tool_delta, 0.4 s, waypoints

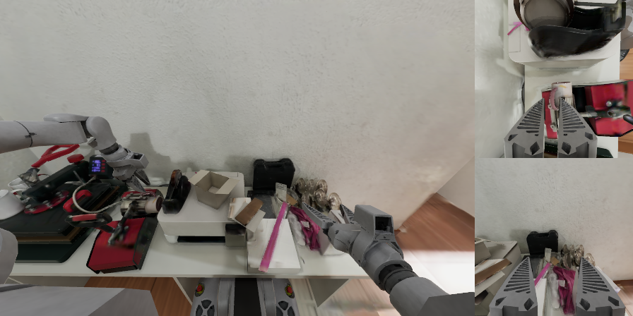R 292 415 324, 3 37 93, 100 3 -5, 119. L -454 495 509, 7 98 19, 0 19 -98, 36. Base. Camera 703, 0 55 84, 100 1 0

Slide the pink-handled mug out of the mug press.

R500500500 L499502502500500500501 B500500500
